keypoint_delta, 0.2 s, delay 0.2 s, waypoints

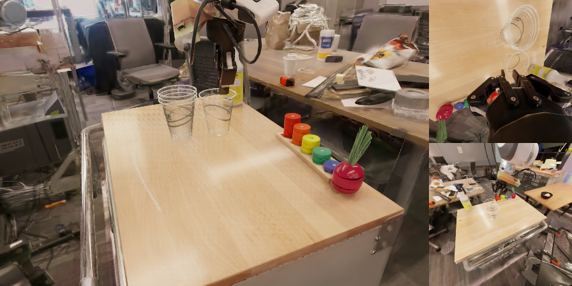R 13 186 628, -5 94 33, -13 -34 93, 27. Camera 334, -2 47 88, 100 3 0

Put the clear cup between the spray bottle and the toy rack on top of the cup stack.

R498500501502501496500498504
